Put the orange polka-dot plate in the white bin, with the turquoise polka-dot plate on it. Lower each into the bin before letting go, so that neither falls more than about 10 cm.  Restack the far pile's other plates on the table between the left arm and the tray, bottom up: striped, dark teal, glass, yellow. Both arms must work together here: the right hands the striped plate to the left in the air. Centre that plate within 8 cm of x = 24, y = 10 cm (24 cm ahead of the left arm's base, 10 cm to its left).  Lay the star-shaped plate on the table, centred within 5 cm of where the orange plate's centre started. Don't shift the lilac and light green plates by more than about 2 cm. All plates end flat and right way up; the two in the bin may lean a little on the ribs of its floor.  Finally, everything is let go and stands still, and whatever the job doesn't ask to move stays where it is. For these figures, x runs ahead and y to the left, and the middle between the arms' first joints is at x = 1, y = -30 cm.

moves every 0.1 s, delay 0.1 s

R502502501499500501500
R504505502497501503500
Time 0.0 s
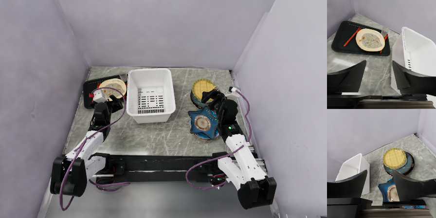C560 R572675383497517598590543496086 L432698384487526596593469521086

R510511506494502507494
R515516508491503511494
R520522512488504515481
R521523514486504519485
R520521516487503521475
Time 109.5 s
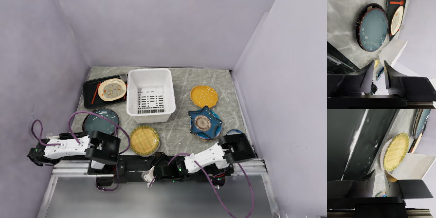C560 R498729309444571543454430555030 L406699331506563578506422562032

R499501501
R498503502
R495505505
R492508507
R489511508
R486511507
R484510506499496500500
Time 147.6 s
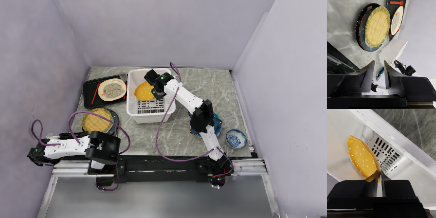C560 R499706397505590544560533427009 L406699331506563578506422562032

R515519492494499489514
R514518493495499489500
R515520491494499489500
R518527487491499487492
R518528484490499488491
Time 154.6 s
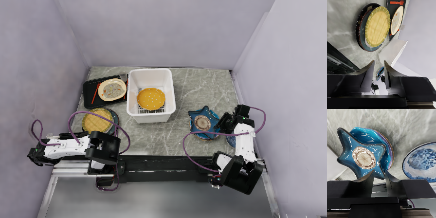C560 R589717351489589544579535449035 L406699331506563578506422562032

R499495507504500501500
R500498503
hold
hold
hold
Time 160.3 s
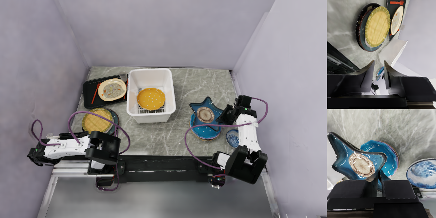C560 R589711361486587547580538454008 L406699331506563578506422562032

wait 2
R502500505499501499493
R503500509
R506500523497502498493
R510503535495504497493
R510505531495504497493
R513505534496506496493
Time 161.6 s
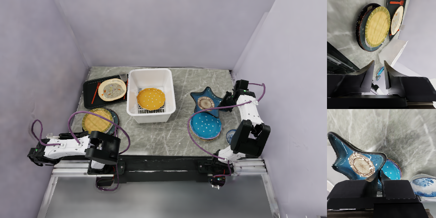C560 R593710382487590542581534453008 L406699331506563578506422562032

R515506543496506496493
R513507535496506496493
R512513531496506496493
R511517528495505496493
R513520535495505497493
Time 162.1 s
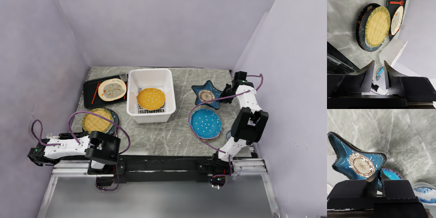C560 R596710396489590541581532451008 L406699331506563578506422562032

R513529536496505497493
R512535530496506497493
R510534521496505496493
R509532517498505496493
R508527515501504496493
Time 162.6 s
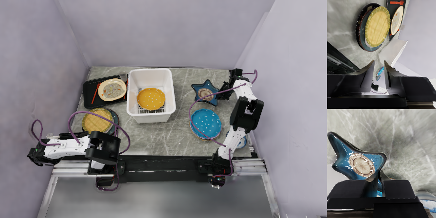C560 R598721407489593536580529448008 L406699331506563578506422562032

R508523513502504496493
R508523510501504496493
R507522504499504497493
R505524500498504497493
R505524498498504497493
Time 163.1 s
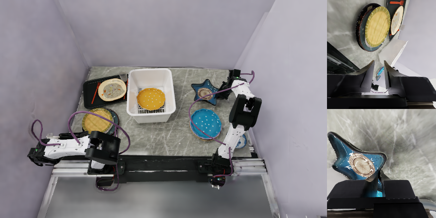C560 R599725411490592539581530449008 L406699331506563578506422562032

R505524497498504497493
R505525496497504497493
R504524496497504497493
R505524496497504497493
R504523496497504497493
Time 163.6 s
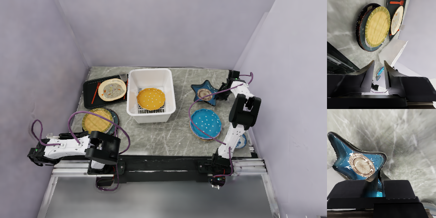C560 R599728411491591539581530449008 L406699331506563578506422562032

R504521496497504497493
R504519496497504497493
R504517495497504498493
R504516495497504498493
R504516495497504498493
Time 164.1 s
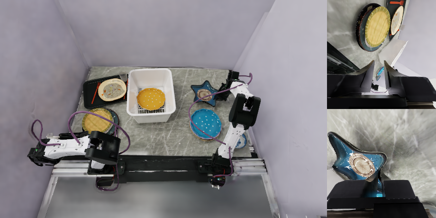C560 R599729412491591540581530449008 L406699331506563578506422562032

R504515495497504498493
R503510496498503498493
R502504499
R501499501
R500497502
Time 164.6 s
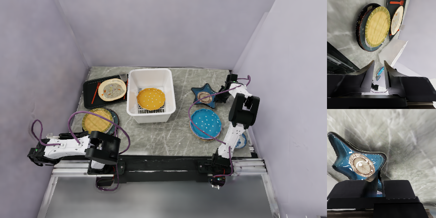C560 R600734410494593537579527445008 L406699331506563578506422562032

R500497501
R499497500
R499498500
R499498500
R499498500
R500498500
R500498500
R500498500
R500498500
R500498500
R500498500500499500514
R500498500500499500505
R500497499500499500516
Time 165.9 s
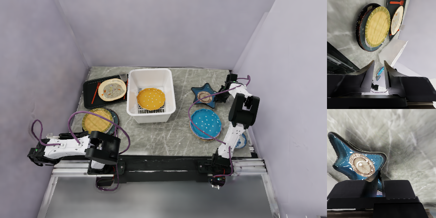C560 R600734410494593538579527445013 L406699331506563578506422562032

R501497499500500500508
R503494499500500499510
R504492499
R506486498
R507482496
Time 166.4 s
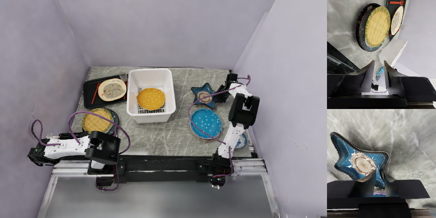C560 R599733411493592539579529446026 L406699331506563578506422562032

R507476493
R508473491498498499500
R509470489500495501500
R509471487501491502500
R506477482503485504500
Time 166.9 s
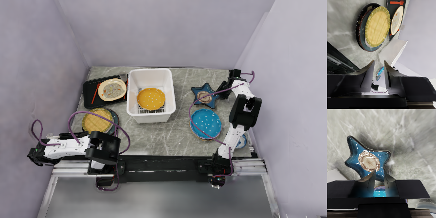C560 R600723413492590542580531449026 L406699331506563578506422562032

R503483479504481505500
R497489476506477507500
R493495473507475508500
R489502468507473508500
R488505467507472509500
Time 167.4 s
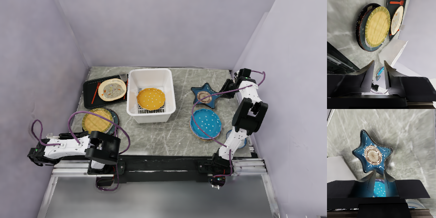C560 R601714409477584549586542470026 L406699331506563578506422562032

R487506467509472509496
R487505467510472509500
R486505465510472509500
R486504466510472510500
R486504466510472510500
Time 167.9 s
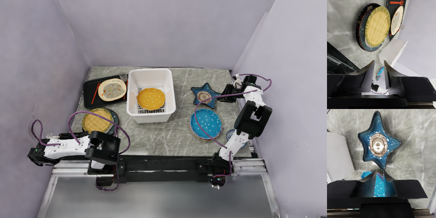C560 R598713400455574549586551501023 L406699331506563578506422562032

R485505465510472511500
R485507466509472512500
R484508467508471513500
R485511472507472514500
R487512477507472514500
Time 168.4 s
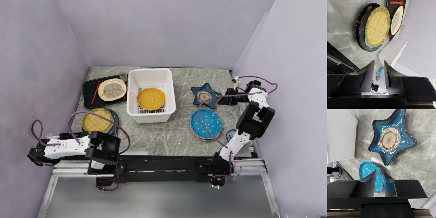C560 R596711392436563543576554536023 L406699331506563578506422562032

R487513479507476514500
R486513479505479513500
R487511480502486512500
R489510483500491510500
R490509485498495509500
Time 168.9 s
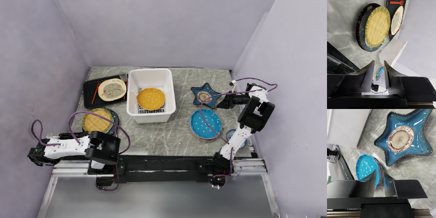C560 R594715389422554531560553559023 L406699331506563578506422562032

R491510486497496508500
R491512486495498509500
R491514485494499509500
R490516484493499509500
R490515484492500509500
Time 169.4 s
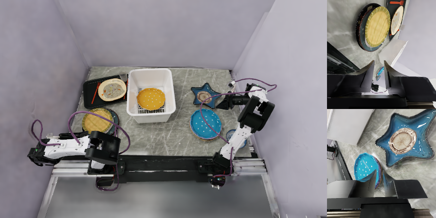C560 R593716388420552530557550565023 L406699331506563578506422562032

R492513486492500508500
R492512487492500508500
R493511488493500508500
R493511488493501508500
R493511488492501508500
R493510488492501507500
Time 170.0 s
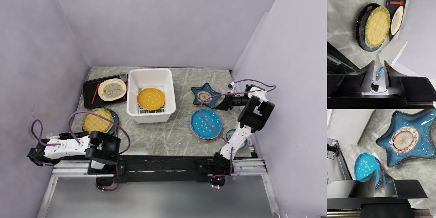C560 R592717387419551529556552565023 L406699331506563578506422562032

R495505491494501505500
R497500494497500503500
R499497497
R500497499
hold
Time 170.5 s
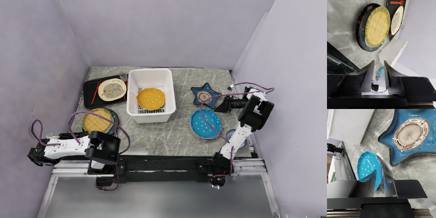C560 R591719384416548526553559561023 L406699331506563578506422562032

hold
R501500502
R501500502
R501499502
R501500502
R501500502
R501500502
R501500502
R501501500
R500503498501501499500
R500505496
R500507494501502499500
R499508492
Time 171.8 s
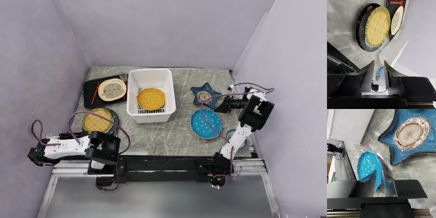C560 R591720384416548526553559561023 L406699331506563578506422562032

R500506492501503499500
R500503494501503499500
R500501494502503499500
R501498497502503499500
R500496498502502499500
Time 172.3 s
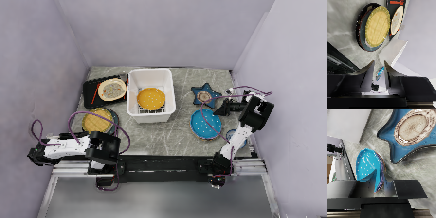C560 R590724381416548527554560559023 L406699331506563578506422562032

R501495499502502499500
R500494499
R500494499
R500494499
R499494499
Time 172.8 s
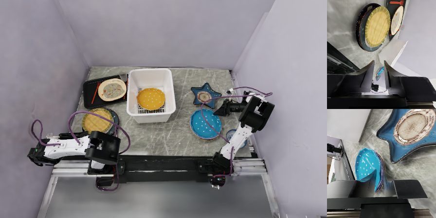C560 R591724381417548528554560559023 L406699331506563578506422562032

R499497499
R499499500
R500501500
hold
hold
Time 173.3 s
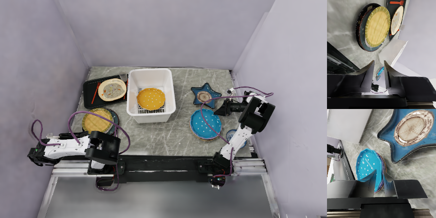C560 R590722381418548530555558559023 L406699331506563578506422562032

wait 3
R499503499
R499504499
R498506497
R496508496
R496508496
R496506497
R498503498
R498503498
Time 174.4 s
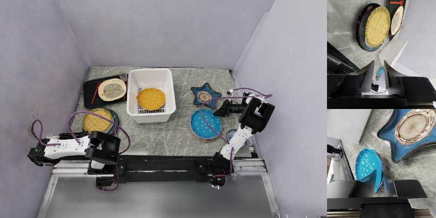C560 R590724380417547530555559559023 L406699331506563578506422562032

R498503497
R499503497
R499502497
R499502497
R499502497
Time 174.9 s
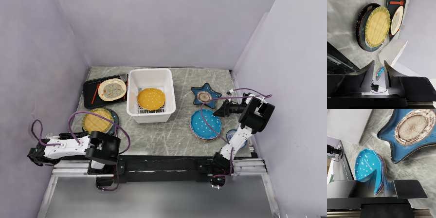C560 R590724380417547531555559559023 L406699331506563578506422562032

R499502497
R499502497
R500502497
R500502497
R501501498
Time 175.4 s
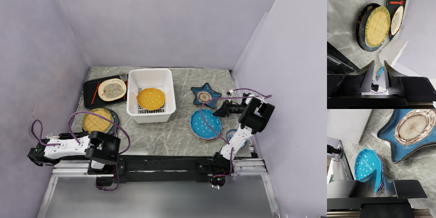C560 R589724380417547531555558559023 L406699331506563578506422562032

R500501498
R500501498
R500501498
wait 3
R500500499
R500501500
R501501500500500500489
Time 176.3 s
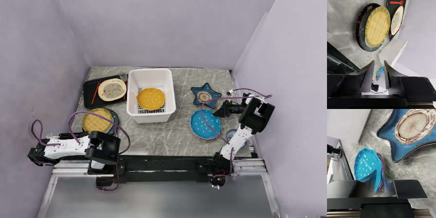C560 R590725380418548530556558559023 L406699331506563578506422562032

R501502501500500500489
R501502502500500500487
R501501503500500501494
R501500504501500502495
R500499504
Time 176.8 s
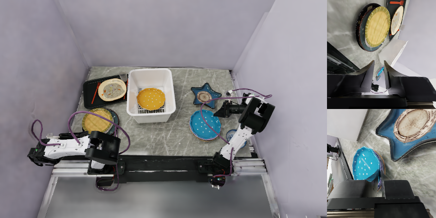C560 R590726379419550529557558559007 L406699331506563578506422562032

R500498505501501503493
R499498504501501503494
R499498505501501503494
R499498505501501503494
R499498504
R500498504
R499498504
R499498505
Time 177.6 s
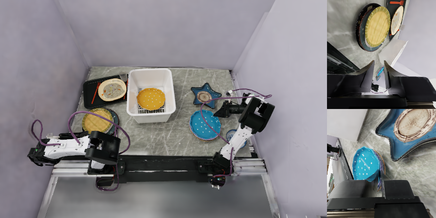C560 R590726379418550528556559558007 L406699331506563578506422562032

R499497505
R500497504
R500497504
R500498504
R499498504
R500498503
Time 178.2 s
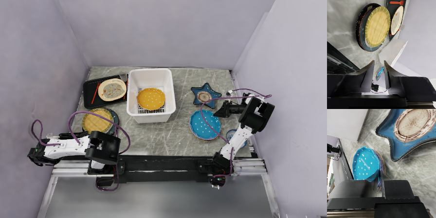C560 R590726379418549529556559559007 L406699331506563578506422562032

R500498503
R500498502
R499498501
R500498501
R500498501
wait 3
R500496500
R500493500
R500484500
R500476500
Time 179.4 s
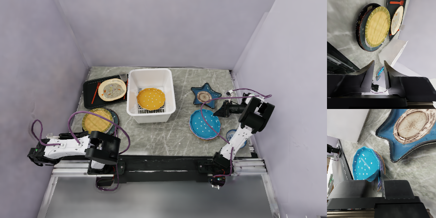C560 R590726380418549530556558559007 L406699331506563578506422562032

R499466499
R497458495
R494459491497500502494
R492461488495500503494
R491472486494500503494
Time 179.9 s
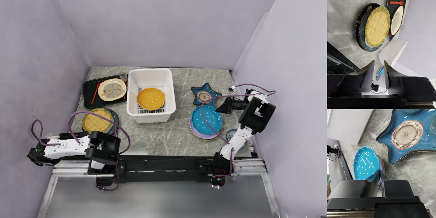C560 R592718384419549532557554562007 L406699331506563578506422562032

R491480486494500503494
R492484486495500503494
R493485487495500503494
R493485488495500503494
R493485488496500502494
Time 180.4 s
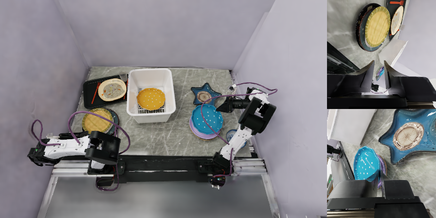C560 R592716383419549531557555561007 L406699331506563578506422562032

R494487489496500502494
R495490492497500502494
R496495494497500502494
R498501496497500502494
R500502499
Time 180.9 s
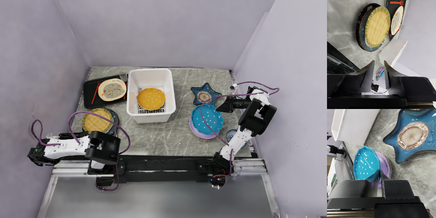C560 R590711380418549530556557560007 L406699331506563578506422562032

R500503500
R500503501
R500503501
R501503501
R501503501
R501503501
R500503501
R500503501
R500503501
R498497502
R496491502500501500494
R489475503500503500494
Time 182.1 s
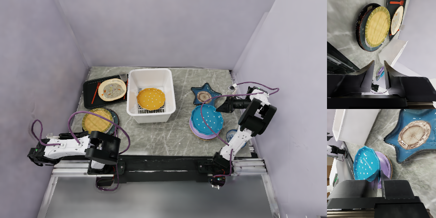C560 R590711380418548529556558559007 L406699331506563578506422562032

R483459503500506500494
R473440505501509499494
R466426505502513499494
R458425506501518501494
R453433506498522503494
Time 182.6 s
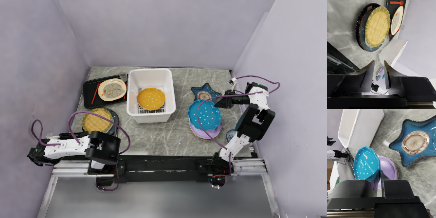C560 R583697381421551535561556556007 L406699331506563578506422562032

R451448508496526505494
R453458514496530504494
R460471520497533501494
R466477527500536499494
R482482531504532498494
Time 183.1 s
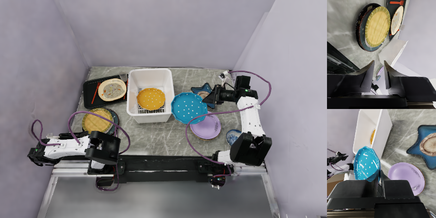C560 R560680376427552545568563537007 L406699331506563578506422562032

R484483535506535497494
R482481538509537497494
R490480538512532496494
R483475537515533498494
R482471541516536499494
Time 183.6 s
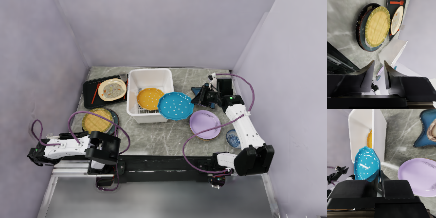C560 R546683376442562553578562513007 L406699331506563578506422562032

R490469542519533499494
R482464543520533500494
R480461547521536502494
R486460549522534502494
R480460550521536502494
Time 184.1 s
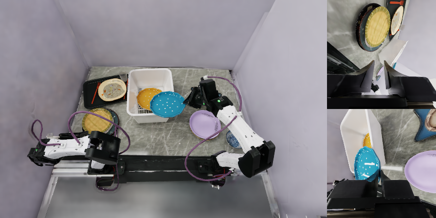C560 R535686377460569561584554493007 L406699331506563578506422562032

R479458550521538503494
R487456549522536504494
R482457546522537504494
R479454544523539506494
R484449545524535506494
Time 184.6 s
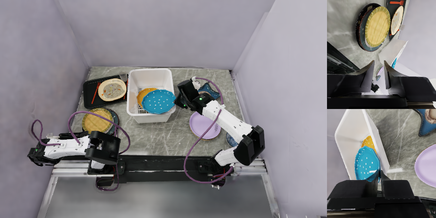C560 R524689380480572566585547474007 L406699331506563578506422562032

R480452544524535508494
R484453540524534508494
R485452541525534507494
R490452540526529508494
R492454536525526508494
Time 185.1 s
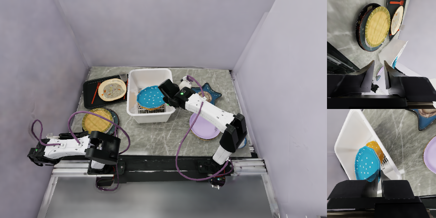C560 R514690384500573569579542456007 L406699331506563578506422562032

R496454534525525507494
R494452535525524507494
R494453536527522507494
R495455533526520506494
R497455532526518506494
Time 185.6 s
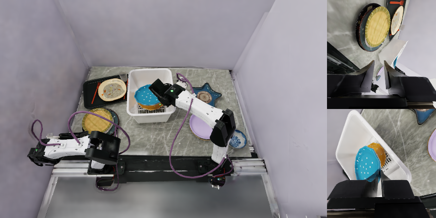C560 R510690385510573567573541445007 L406699331506563578506422562032

R497455533526518505494
R496455534527518505494
R497455534527517505494
R499455533527515505494
R502455532527513505494
